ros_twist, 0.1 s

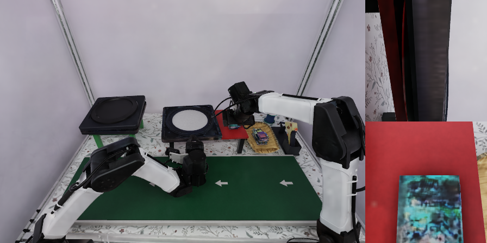R 478 -212 149, 61 2 -79, 5 -100 1, 78. L 364 -20 136, 100 7 1, -1 -2 100, 41. Camera -200 -4 667, 80 3 -60, 2 -100 -2

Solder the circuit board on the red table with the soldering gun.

right_twist: {linear: {x: -0.028, y: -0.115, z: 0.024}, angular: {x: 0.01, y: -0.02, z: -0.02}}
right_gripper: {position: 0.078}
left_twist: {linear: {x: 0.000, y: 0.000, z: 0.000}, angular: {x: 0.00, y: 0.00, z: 0.00}}
left_gripper: {position: 0.042}
